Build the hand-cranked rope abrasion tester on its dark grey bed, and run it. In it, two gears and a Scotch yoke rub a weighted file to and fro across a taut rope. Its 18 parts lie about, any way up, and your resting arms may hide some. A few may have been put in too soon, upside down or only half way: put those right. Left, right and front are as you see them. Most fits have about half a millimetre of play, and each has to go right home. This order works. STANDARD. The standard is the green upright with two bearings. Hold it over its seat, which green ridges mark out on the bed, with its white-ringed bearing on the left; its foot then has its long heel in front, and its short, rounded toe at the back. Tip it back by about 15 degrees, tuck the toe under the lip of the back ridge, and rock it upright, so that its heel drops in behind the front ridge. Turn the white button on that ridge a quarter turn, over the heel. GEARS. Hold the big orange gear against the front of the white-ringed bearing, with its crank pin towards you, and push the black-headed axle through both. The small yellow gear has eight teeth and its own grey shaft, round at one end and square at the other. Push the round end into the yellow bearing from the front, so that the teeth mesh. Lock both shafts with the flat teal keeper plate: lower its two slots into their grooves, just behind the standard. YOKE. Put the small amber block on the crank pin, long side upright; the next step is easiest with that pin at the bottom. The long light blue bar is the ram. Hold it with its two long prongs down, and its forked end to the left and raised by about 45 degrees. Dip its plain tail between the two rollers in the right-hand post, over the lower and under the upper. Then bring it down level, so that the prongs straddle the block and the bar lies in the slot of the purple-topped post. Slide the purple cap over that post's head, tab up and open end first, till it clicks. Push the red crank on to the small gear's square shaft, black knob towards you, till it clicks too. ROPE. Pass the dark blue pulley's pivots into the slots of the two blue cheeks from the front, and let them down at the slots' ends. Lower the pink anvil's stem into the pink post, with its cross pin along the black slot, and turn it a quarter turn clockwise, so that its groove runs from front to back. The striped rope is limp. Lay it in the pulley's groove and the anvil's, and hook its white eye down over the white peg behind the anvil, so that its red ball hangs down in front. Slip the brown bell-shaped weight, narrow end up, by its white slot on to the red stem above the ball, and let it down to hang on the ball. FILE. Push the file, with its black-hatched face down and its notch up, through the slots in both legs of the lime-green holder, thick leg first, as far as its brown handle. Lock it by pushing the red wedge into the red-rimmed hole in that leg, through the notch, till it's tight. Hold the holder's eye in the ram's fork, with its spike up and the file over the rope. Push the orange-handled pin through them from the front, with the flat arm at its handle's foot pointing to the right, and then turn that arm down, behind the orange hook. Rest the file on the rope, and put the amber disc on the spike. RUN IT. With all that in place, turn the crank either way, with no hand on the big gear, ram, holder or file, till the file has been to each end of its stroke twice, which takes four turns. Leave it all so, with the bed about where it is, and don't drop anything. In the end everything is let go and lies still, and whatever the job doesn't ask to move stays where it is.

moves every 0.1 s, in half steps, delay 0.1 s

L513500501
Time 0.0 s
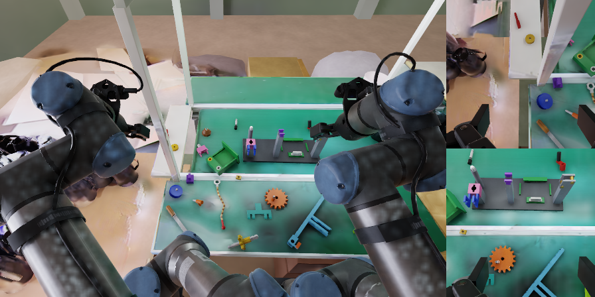C550 R576624364502586550600498499088 L427626366498587549600503498088

L541502502
L578502502
L602500499
L599498496
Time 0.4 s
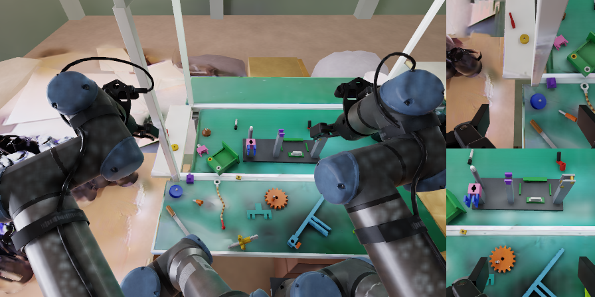C550 R576624364502586550600498499088 L438627367498587549600503498088

L570498494
L534498495
L508498498
hold
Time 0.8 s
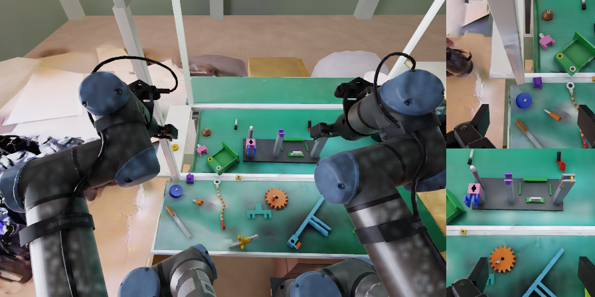C550 R576624364502586550600498499088 L447626366498587549600503498088

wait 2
L502500502
L506506509499496496500
L514516518496492493500
L520528526491486488500
L529538533489482486500
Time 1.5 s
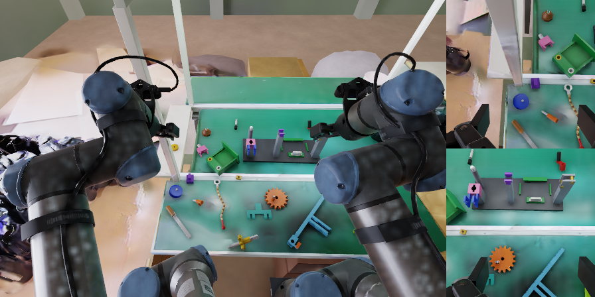C550 R576624364502586550600498499088 L449630369500589546600498504088

L536544537488478484500
L547550541488476484500
L554560542487474484500
L562566542485472485500
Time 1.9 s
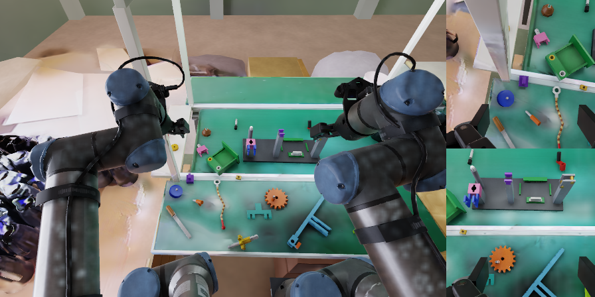C550 R576624364502586550600498499088 L458639376502592539597489520088

L567570539485472487500
L572570534485472489500
L576570529488472490500
L574570523488472492500
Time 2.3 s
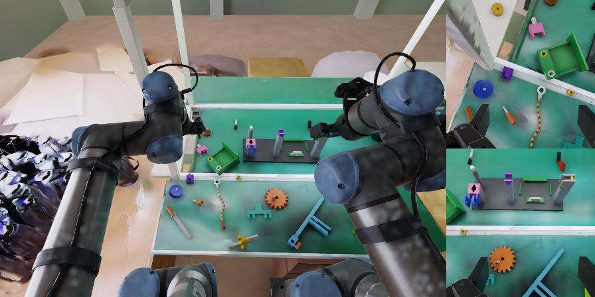C550 R576624364502586550600498499088 L470651382503595532591485538088

L571566518489476494500
L564560513489478496500
L553550509493482497500
L542536507495486497500
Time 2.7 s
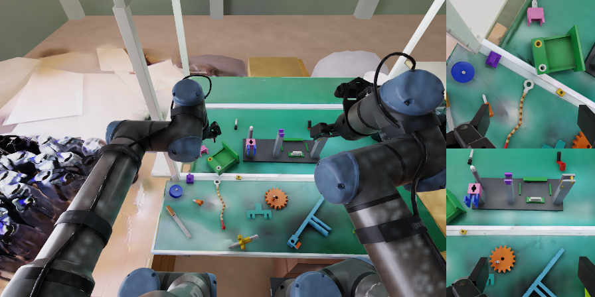C550 R576624364502586550600498499088 L481660385501596527586485550088

L525522503498492498500
L513510501
L504502501
hold
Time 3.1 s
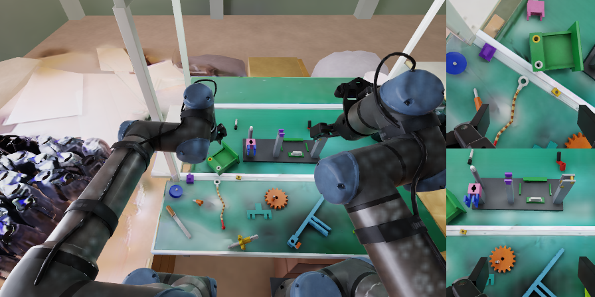C550 R576624364502586550600498499088 L484663385501597526584485553088

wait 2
L505506513
L517526550500498500500
L536554595498494500500
L555590634498492500500
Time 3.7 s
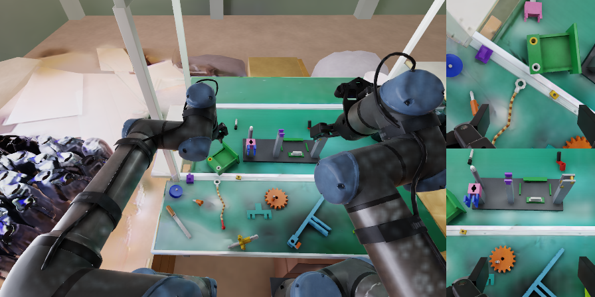C550 R576624364502586550600498499088 L486667392501597525583485554088

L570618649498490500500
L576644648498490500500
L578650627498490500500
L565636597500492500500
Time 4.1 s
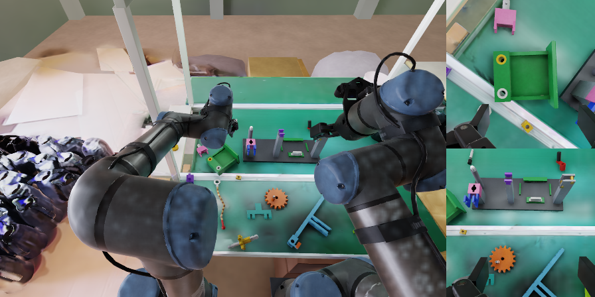C550 R576624364502586550600498499088 L499691418499597524579486559088

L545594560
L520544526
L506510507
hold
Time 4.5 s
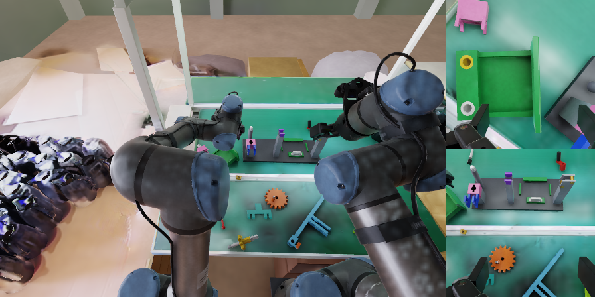C550 R576624364502586550600498499088 L505703426498597524578486561088

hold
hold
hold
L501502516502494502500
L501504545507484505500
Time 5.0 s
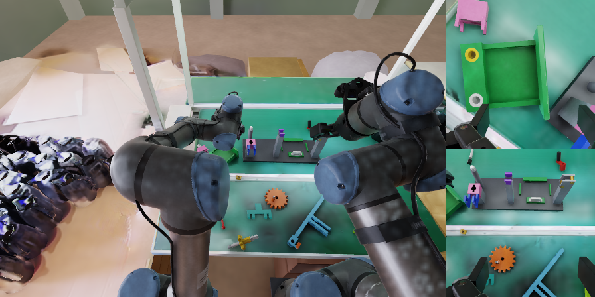C550 R576624364502586550600498499088 L505703427497597525577486562088

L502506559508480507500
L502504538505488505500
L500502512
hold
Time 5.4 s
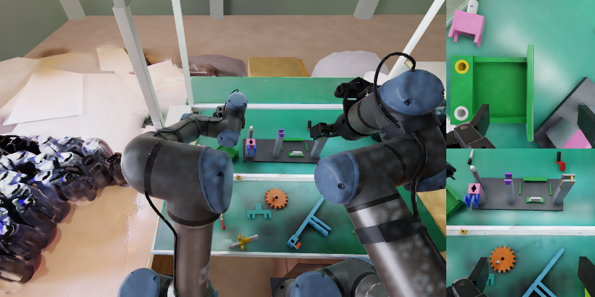C550 R576624364502586550600498499088 L505704433493596528573486567088

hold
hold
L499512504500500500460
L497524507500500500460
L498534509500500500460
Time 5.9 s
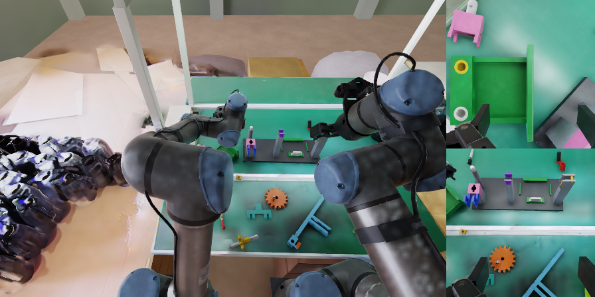C550 R576624364502586550600498499088 L505706434493596528573486567062

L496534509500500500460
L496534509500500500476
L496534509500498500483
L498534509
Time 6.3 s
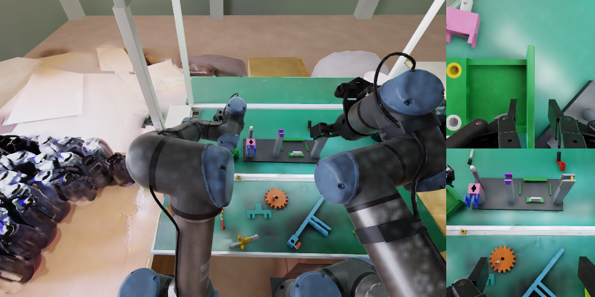C550 R576624364502586550600498499088 L505711436493596528573486567030

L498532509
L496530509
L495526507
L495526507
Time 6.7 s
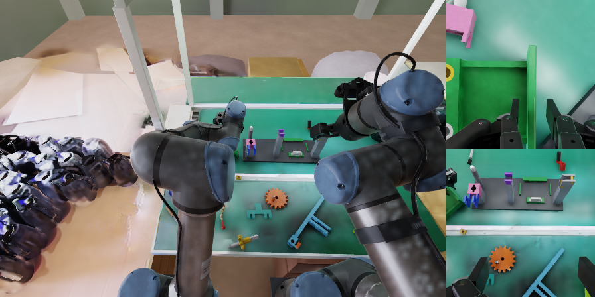C550 R576624364502586550600498499088 L504716437493596528573486567030

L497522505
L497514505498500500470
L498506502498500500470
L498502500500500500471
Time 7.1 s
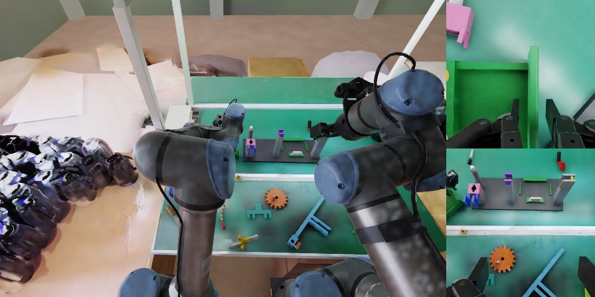C550 R576624364502586550600498499088 L504718437493596528573486567011

L498502500500500500488
L498502500500500500491
L498502500498500500491
L500502500500500500491
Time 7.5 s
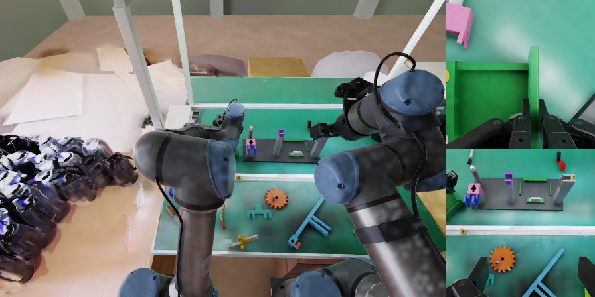C550 R576624364502586550600498499088 L504718438493596528573486567010

hold
hold
hold
hold
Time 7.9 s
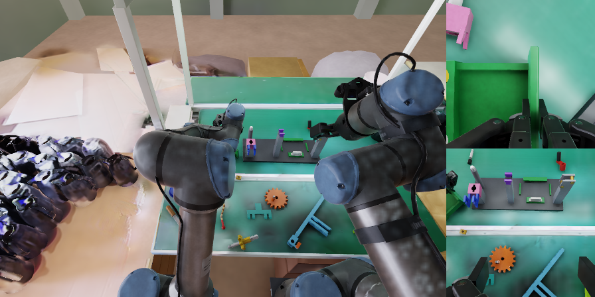C550 R576624364502586550600498499088 L504718437493596527573486567010

L500486500
L500470500
L500454500
L501444504
L501462504
L501478504
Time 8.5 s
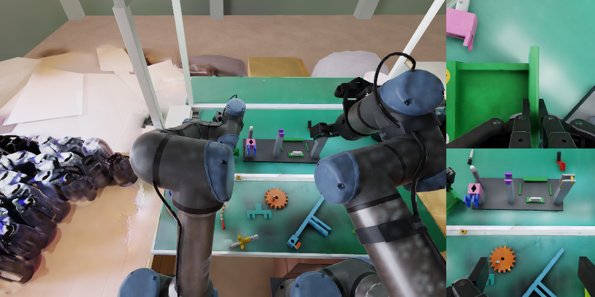C550 R576624364502586550600498499088 L504712437493596527573487567010

L501490504
L500492502
L500492502
L500492502
L500496502
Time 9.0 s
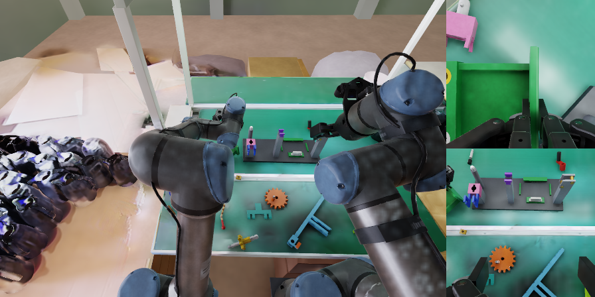C550 R576624364502586550600498499088 L504711437493596528573486567010

hold
hold
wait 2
L502496498500504502491
L509484494503512504491
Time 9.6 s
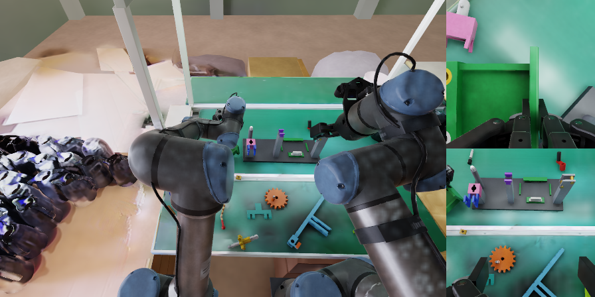C550 R576624364502586550600498499088 L504710438493596528573486567010

L518466488508524507491
L528448480512536510491
L535432472515546513491
L540422467517554515491
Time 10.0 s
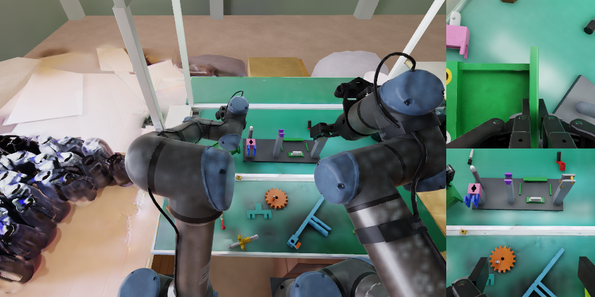C550 R576624364502586550600498499088 L508702435494593535585487551010

L543416460518558519491
L542412456521562522491
L541410453523560524491
L537414451523558524491
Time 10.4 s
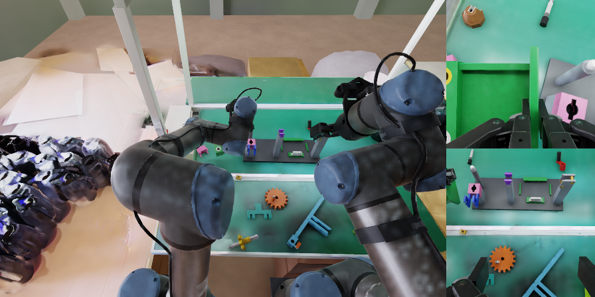C550 R576624364502586550600498499088 L516684427499586550599496510010

L534420450521552524491
L529428453519548525491
L524440458517540521491
L518456468513530516491
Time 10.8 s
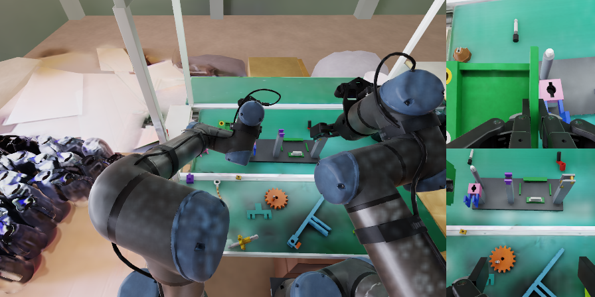C550 R576624364502586550600498499088 L521673420502580559598509484010

L512474479508518509491
L504490491503508504491
L501498496
hold
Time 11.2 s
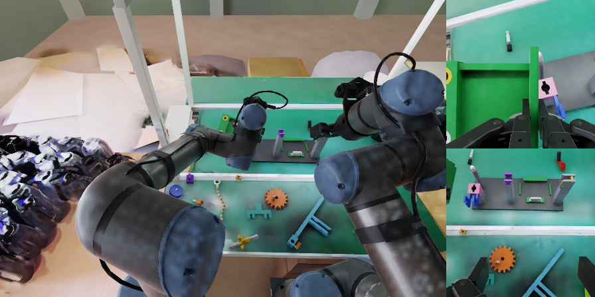C550 R576624364502586550600498499088 L522669417504579562596514476010

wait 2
L507506496502502502490
L529518490506512507490
L559534479513526516490
L587554466517538523490
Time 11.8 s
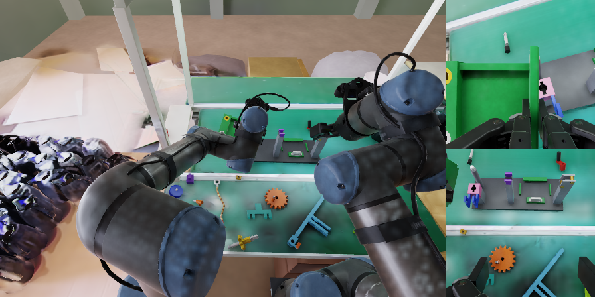C550 R576624364502586550600498499088 L526671416505576564594518471010

L605564447524546528491
L616570429527550531491
L616570410532554534491
L609568395532552534490
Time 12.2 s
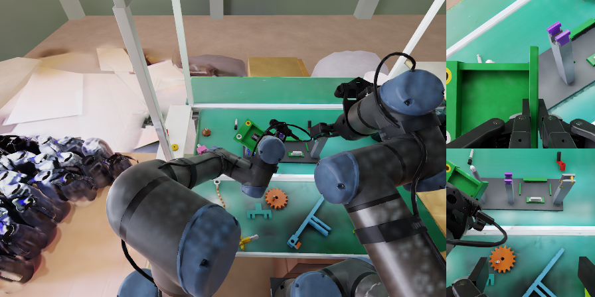C550 R576624364502586550600498499088 L549684402515565575573545448010

L595560388534550534490
L579554388531542530490
L560544397528536525490
L540534416520526518490
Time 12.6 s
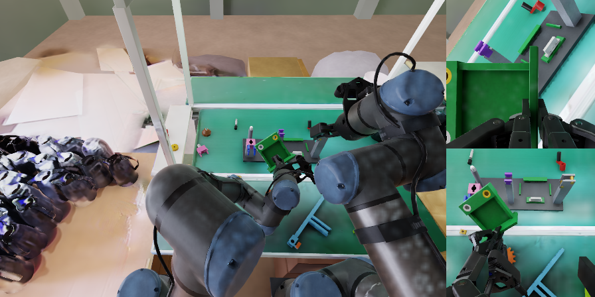C550 R576624364502586550600498499088 L561691384524554581550564442010

L523520446513518512490
L509510476506508507490
L503506493
L500504500
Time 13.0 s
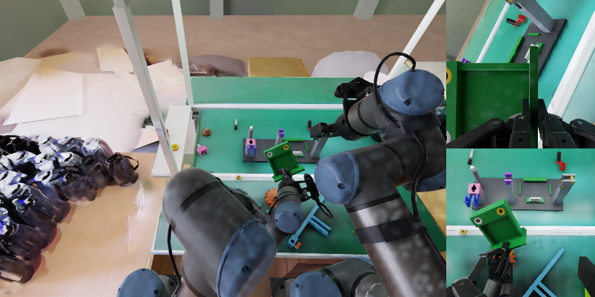C550 R576624364502586550600498499088 L564693378527551582542570443010

L500504500
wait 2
R498500502498502500500
R494504509495506503500
R488508519487514507500
R481514528478522513500
R477518537470532514500
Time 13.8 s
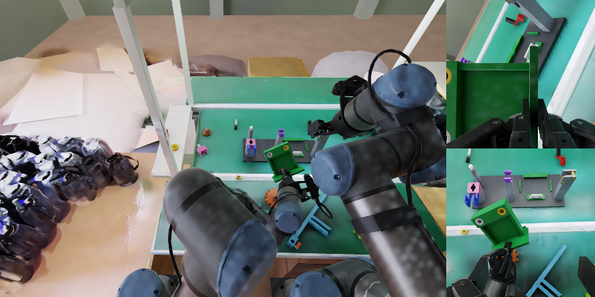C550 R574626367502591542599503489088 L564694378527551582542570442010

R473526547466540515500
R468534554462546514500
R468540560458552515500
R466548562454558514500
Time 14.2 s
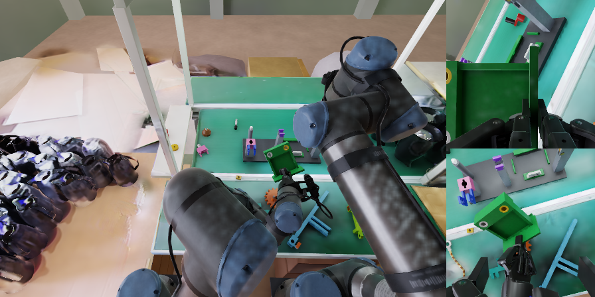C550 R569631376502598521593506464088 L564694378527551582542570442010

R465556567451564510500
R465564567448568505500
R467568566447570499500
R468574564448570495500
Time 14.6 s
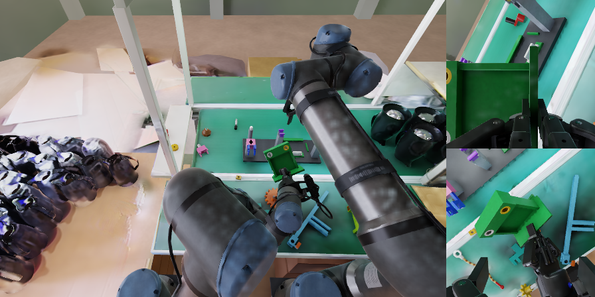C550 R562642388500599489570492429088 L564694378527551582542570442010

R470580559449570490500
R473582555450566486500
R476582550451562482500
R478580543455556479500
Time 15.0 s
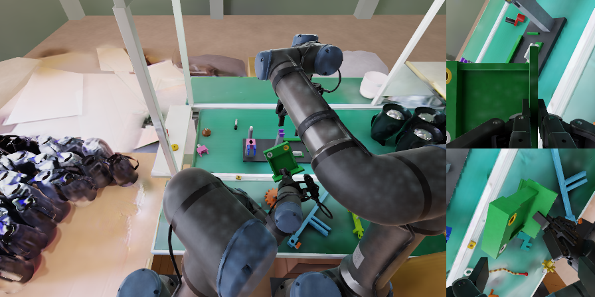C550 R557656398497591459534462414088 L564694378527551582542570442010

R483574536459550480500
R486566530465544481500
R491554524472534483500
R492542518479526486500
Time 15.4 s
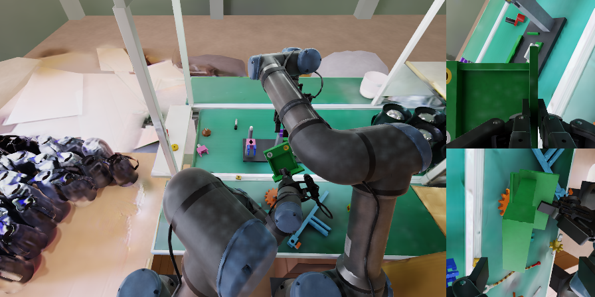C550 R554668404493580440504440420088 L564694378527551582542570442010

R496526511486516493500
R499512504493508495500
hold
hold
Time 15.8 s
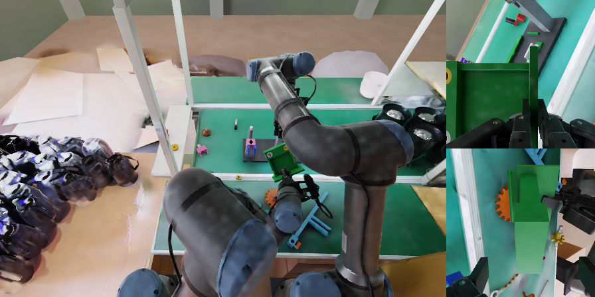C550 R554672405492576436496436424088 L564694378527551582542570442010

hold
hold
R499508494500500500470
R500514488500500500470
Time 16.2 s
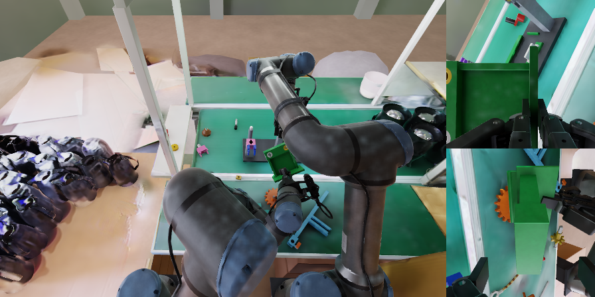C550 R554672405492576436496435424080 L564694378527551582542570442010

R499520484500500502471
R499514486500500502486
R497514486
R500512488
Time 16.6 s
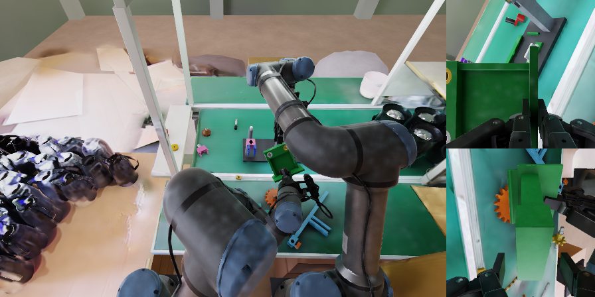C550 R554676402491576436497435424058 L564694378527551582542570442010

R500510488
R500506492
R498506492
R498506492
